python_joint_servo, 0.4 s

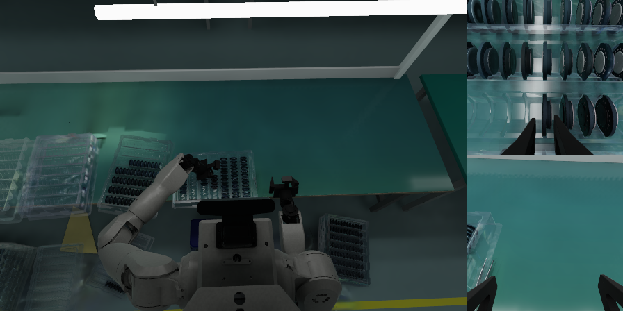R joints 30 -4 -3 125 -3 -27 1, 455 -247 129, 93 1 -37, 2 -100 3, 89. L joints 24 40 -45 -95 -5 29 64, 515 99 47, 2 -53 -85, -100 -4 0, 16. Camera -17 19 1361, 44 -2 -90, -2 -100 2
right.servo_j([0.521, -0.074, -0.056, 2.182, -0.054, -0.471, 0.018])
right.gripper.move(0.089)
left.servo_j([0.411, 0.696, -0.778, -1.665, -0.096, 0.514, 1.115])
left.gripper.move(0.016)

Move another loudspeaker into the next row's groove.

right.servo_j([0.524, -0.073, -0.056, 2.179, -0.054, -0.467, 0.018])
left.gripper.move(0.001)
